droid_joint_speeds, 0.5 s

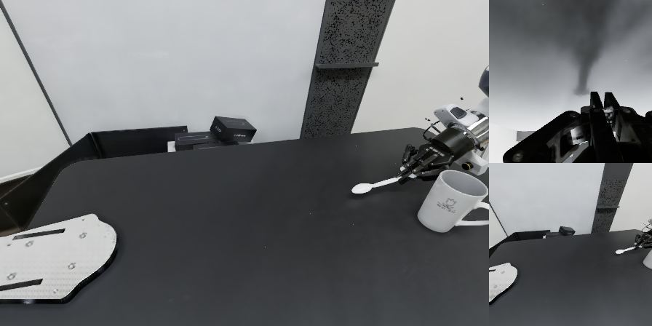R joints -48 65 33 -81 15 115 -125, 630 -84 49, -2 77 -64, -100 0 3, 10. Camera 271 448 463, 76 -21 -61, -25 -97 2

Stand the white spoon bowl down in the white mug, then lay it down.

[0.02, 0.07, -0.01, 0.07, -0.01, -0.01, -0.01, 1.00]
